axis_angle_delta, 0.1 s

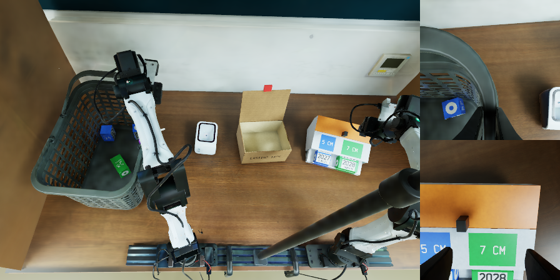R 396 -400 215, 55 -15 -82, -26 -97 0, 60. L 459 379 311, 66 -5 -75, -7 -100 0, 11. Camera -119 211 940, 54 -3 -84, 0 -100 4

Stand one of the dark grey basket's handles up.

right position: 0.0 0.0 0.0; gripper: 6.0
left position: -0.2 -0.1 1.2; rotation: -0.05 -1.00 0.00 1.9; gripper: 0.6
